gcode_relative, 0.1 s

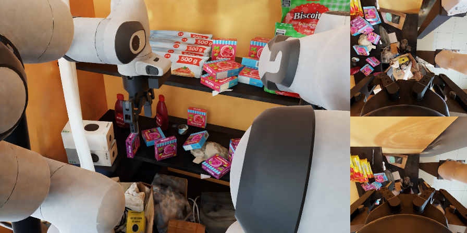R 332 -215 771, 0 0 -100, -100 0 0, 85. L 326 209 763, -4 -6 -100, -100 -3 4, 85. Camera -328 -134 1264, 78 29 -55, 35 -94 0

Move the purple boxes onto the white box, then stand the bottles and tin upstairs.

T2 G91 G1 X3.5 Y-9.8 Z-4.0 A-3.3 B0.6 C0.7 S85.0
